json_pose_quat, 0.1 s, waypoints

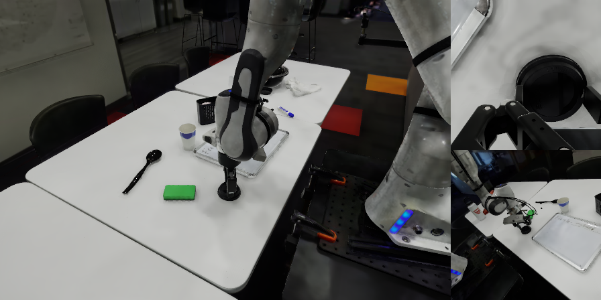R 462 -39 22, 0 0 -100, -51 86 0, 68. Camera 193 566 654, 34 -74 -58, -91 -42 0
{"arm": {"position": [0.462, -0.039, 0.022], "rotation": [0.001, 0.265, -0.964, -0.001], "gripper": 0.068}}

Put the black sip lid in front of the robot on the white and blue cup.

{"arm": {"position": [0.466, -0.048, 0.052]}}
